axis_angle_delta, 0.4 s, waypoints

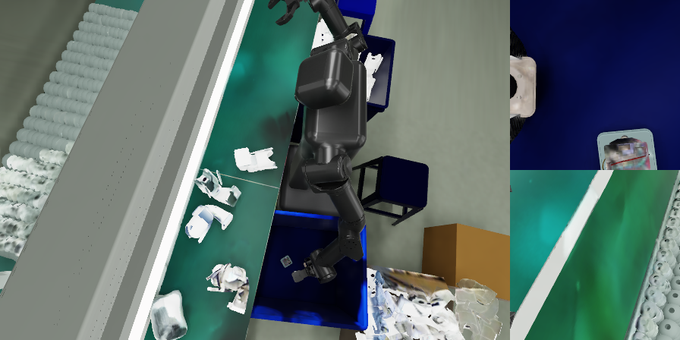R 266 -556 614, 73 36 -58, 46 -89 2, 94. L -102 553 35, 0 -1 -100, 49 -87 0, 44. Camera 208 513 1602, 4 -29 -96, -99 -12 0

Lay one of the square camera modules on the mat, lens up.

left position: 0.1 0.2 1.0; rotation: 0.83 -0.49 0.26 0.3; gripper: 0.0
